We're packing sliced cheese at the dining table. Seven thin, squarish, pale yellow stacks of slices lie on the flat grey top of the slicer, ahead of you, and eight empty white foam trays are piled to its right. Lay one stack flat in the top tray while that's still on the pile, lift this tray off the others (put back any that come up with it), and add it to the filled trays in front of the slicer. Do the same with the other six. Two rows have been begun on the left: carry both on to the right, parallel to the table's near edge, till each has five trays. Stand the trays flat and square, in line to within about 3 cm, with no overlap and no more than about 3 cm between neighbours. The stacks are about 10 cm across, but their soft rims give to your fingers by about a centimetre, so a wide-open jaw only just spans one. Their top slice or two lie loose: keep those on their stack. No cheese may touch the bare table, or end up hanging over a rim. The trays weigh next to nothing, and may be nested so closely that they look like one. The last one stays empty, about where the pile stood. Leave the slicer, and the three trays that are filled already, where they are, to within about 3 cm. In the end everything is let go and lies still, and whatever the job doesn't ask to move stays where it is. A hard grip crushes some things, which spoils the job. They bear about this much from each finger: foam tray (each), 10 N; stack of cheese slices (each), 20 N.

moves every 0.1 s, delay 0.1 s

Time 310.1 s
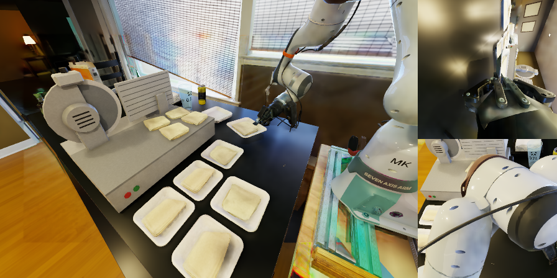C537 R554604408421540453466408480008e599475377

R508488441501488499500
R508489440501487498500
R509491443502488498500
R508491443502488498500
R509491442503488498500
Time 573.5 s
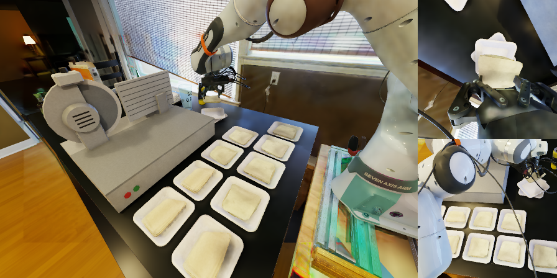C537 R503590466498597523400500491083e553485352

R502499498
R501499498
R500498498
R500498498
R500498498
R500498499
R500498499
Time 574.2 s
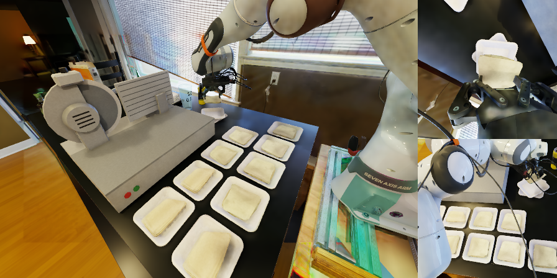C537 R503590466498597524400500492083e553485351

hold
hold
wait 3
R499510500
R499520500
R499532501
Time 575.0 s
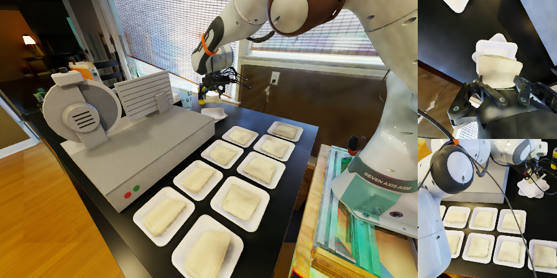C537 R503591465498597523400500492083e553485351

R498542505
R499547509501501500500
R499546511
R498539513
R496532513
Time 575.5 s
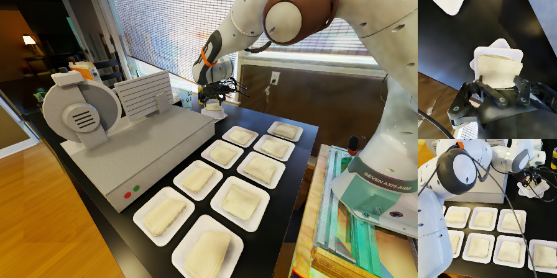C537 R504604463499598522400500493083e551489353

R494525513
R493519513
R494517513
R494516513
R494516513
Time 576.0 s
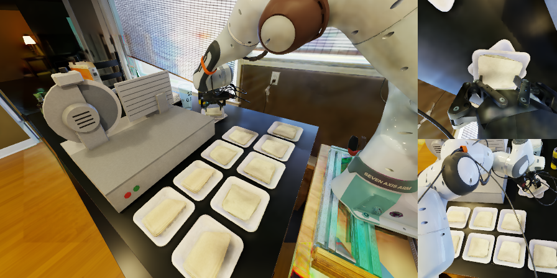C537 R504609463499598522400500494083e550493354

R494517513
R495517512
R495517512
R495515512
R495512512
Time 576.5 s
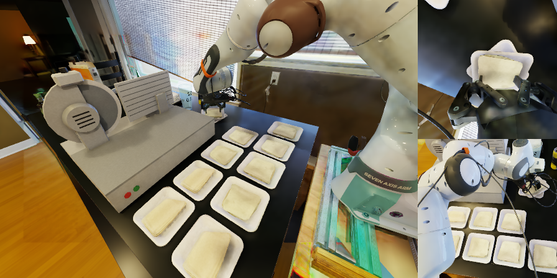C537 R504613464499598522400500494083e550495355

R495510512
R495508512
R495508512
R495508511
R495508510
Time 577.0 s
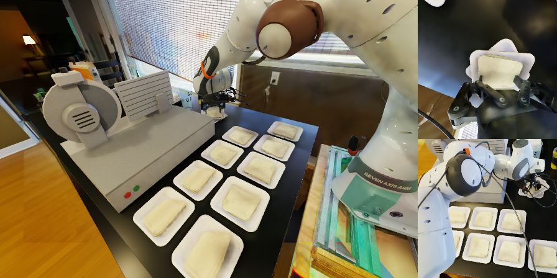C537 R504614464499597522400500494083e549496355

R496506508
R497503504
R498500502
hold
R501499498
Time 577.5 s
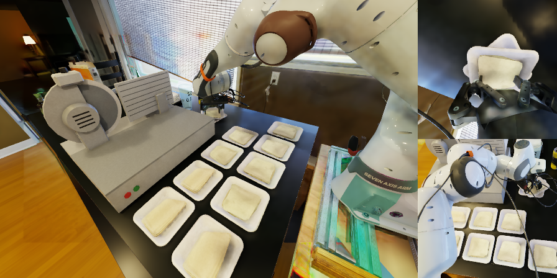C537 R503616467498597523400500493083e549499357

R501499498
R501499498
R501499498
R501499498
R501499498
R501499498
R501499498
R501499498
R501499498
R501499498
R501499498
R502499498
R501499498
R501499498500500500505
R501499498500500500505
R502488498500500500505
R502478498
R506471497499500504500
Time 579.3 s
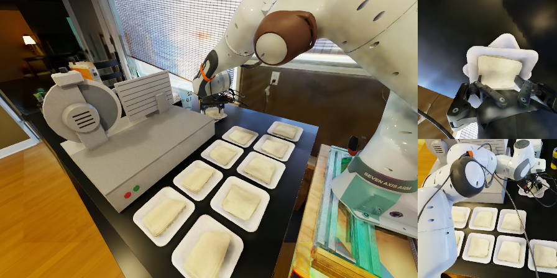C537 R502615467498597524400499493088e549498357

R511469496497500508500
R518476494495499514460
R523485494493499520460
R526491495493498524460
R528493496494498525460
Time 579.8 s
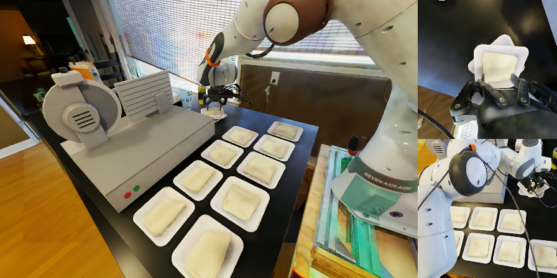C537 R507607466481597518402482493064e557488360

R527492496495498525460
R525491496495499525463
R523491496495499525474
R523492496495499524484
R523493495495498524494
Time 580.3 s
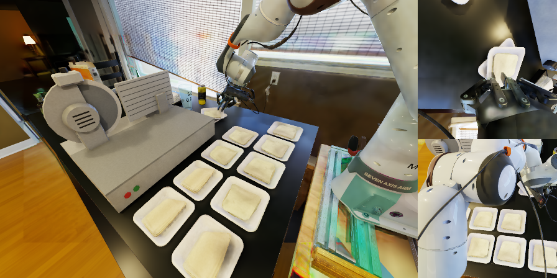C537 R516606465451586510413451494017e574480369

R524493496494498525500
R523494497494498525500
R521495498494499524500
R515496499496499518500
R507502500496500515500
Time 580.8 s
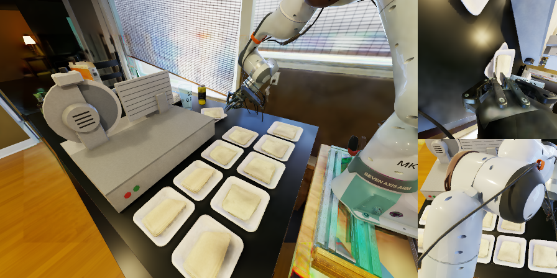C537 R524604464427568503432427497017e586479376

R499507501497500513500
R495512501496500512500
R496515503497500511500
R498517506497500511500
R498516510497500511500
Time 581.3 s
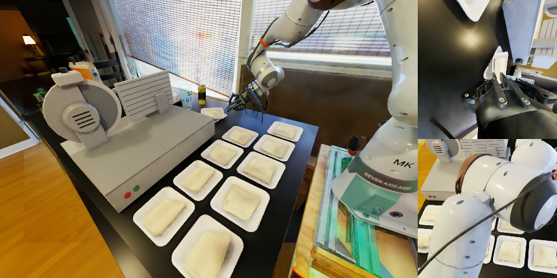C537 R523604461418557500443418499017e590481380

R499515512497500509500
R500512513498501506500
R500510513499501504500
R499508512
R499506511
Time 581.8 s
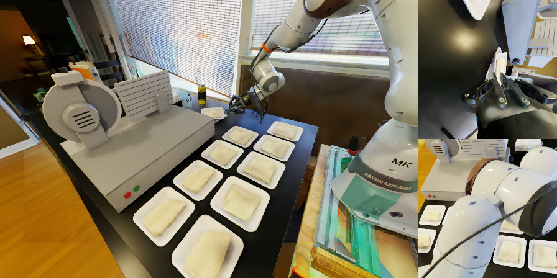C537 R523606461414551499449414500017e592485383

R500506510
R502507509
R502506506
R501504504
hold
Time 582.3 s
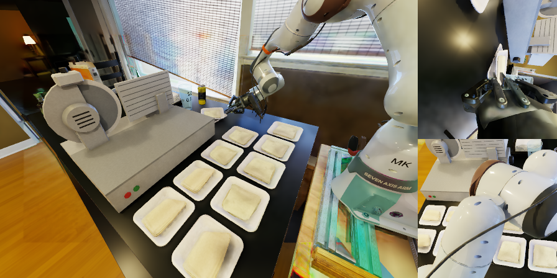C537 R523608464413550499450413501017e592487385

hold
R499498499
R500498498
R501498498
R501498498
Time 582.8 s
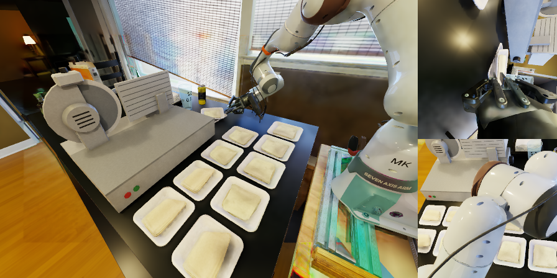C537 R523608464413550499450413501017e593488385

R501498498
R501498498
R501498498
R501499498
R501499498
R501499498
R501499498
R501499498
R501499498
R501500498
R501500498
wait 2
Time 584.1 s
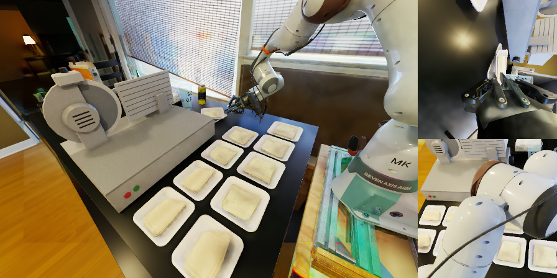C537 R523608464413550499450413501017e593487385

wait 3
R499504502501499500500
R498506503502498500500
R498506503
R498506503
R499506504
R499506504
R499506504
R499506504
R499505503
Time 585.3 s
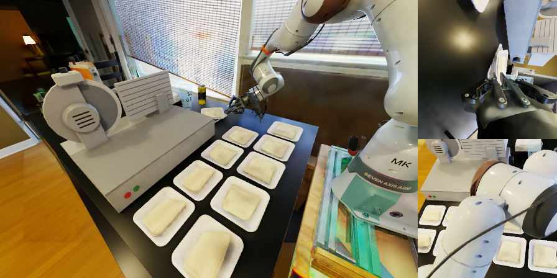C537 R523608464413550499450413500017e592488385

R499504502
R500502501
hold
hold
R500497499
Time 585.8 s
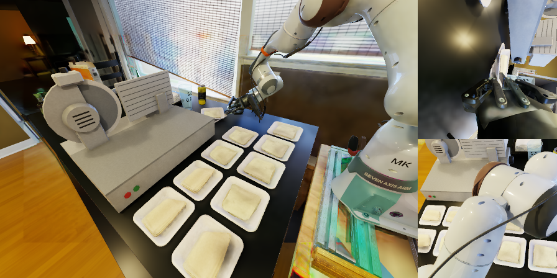C537 R523610465414550499450414499017e592489386

R500498499
R500498499
R500498499
R500498499
R500498499
R500498499
R500498499
R501498499
R501498499
R501498499
R501498499
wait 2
R498500499
R494501499
R490503499
R487505499
R488505500
R488507501
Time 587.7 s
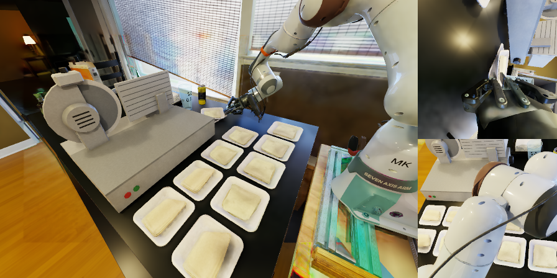C537 R521609464413549498451413498017e592489386

R488508502
R487509504
R488510505
R488511506
R487513507500503498500
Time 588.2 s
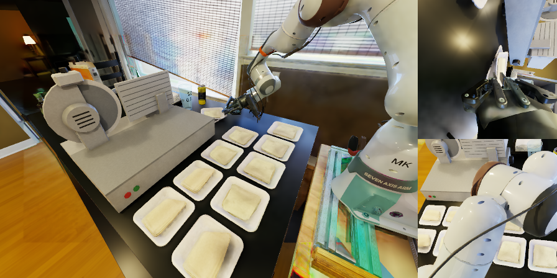C537 R519609463413549497451413498017e591489385

R488512507500503498500
R490512508500503498500
R492511508500503499500
R493510509500503499500
R494510509500503499500
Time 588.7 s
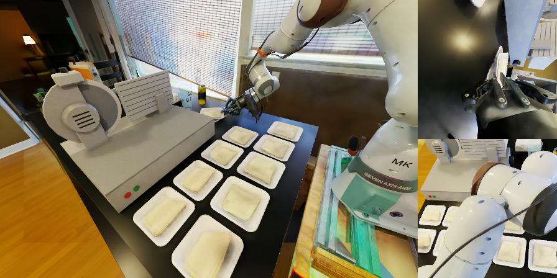C537 R517610462413549496451413498017e590490386

R494510508500503499500
R494509507501503499500
R495507505
R497504503
R500501502
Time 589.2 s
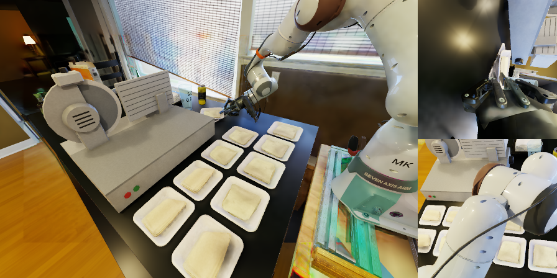C537 R515612464413550498450413500017e589492386

hold
R503499500
R502499500
R502499500
R502499499
R502499499
R502499499
R502499499
R502499499
R502499499
R502499499
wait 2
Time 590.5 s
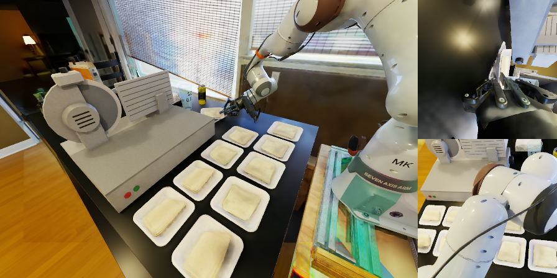C537 R516613465414550499450414499017e589492386

R501499498
R500499498
R500499498
R500499498499500500492
R500499498499500500492
R499497498499500502494
R498495498499500504500
R497492498499500507500
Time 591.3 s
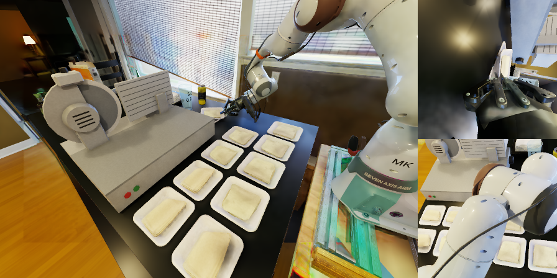C537 R516613465413550499450413499009e589492386

R496489498499499510500
R495486498500499512500
R494485499500499513500
R493487499500499512500
R492489499499499511500
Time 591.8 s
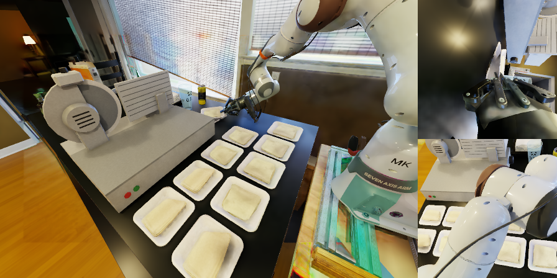C537 R516609464409542499458409499009e591492387

R493486500499499509500
R495482500499499508500
R497478501499499507500
R498474501499499507500
R498477501499500505500
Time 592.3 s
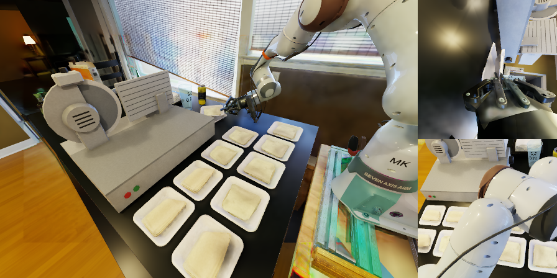C537 R516606464407536499464407500009e593492388

R497481500499500504500
R496486498499500504500
R495489497498499503500
R495490497498499503500
R496490497498499503500
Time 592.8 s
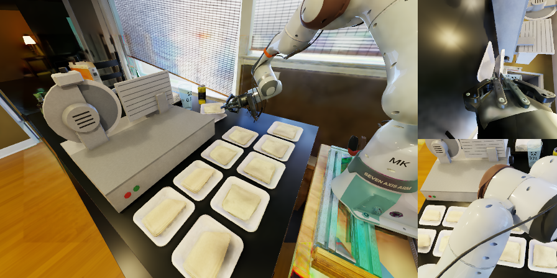C537 R516603465406534499466406499009e594491387

R497492498498500503500
R498494499
R500497499
R500498500
hold
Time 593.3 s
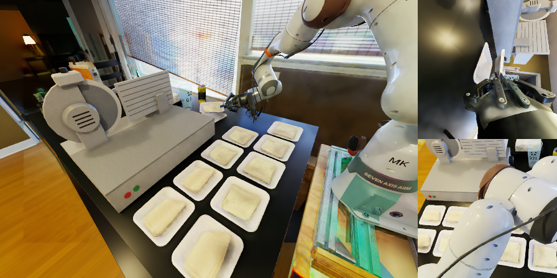C537 R516601464405532498468405500009e595491387

hold
hold
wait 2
R508501498500496499500
R516500497501492499500
R531500493501486499500
